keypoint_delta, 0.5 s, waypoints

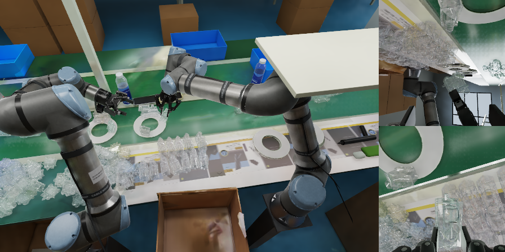R -125 767 711, -23 87 -44, 96 14 -23, 30. L -303 752 732, 91 34 -22, 22 3 97, 87. Camera 960, 0 77 63, 100 0 0

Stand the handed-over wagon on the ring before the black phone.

R456565500566533548508520562 L500501500501500504499500496
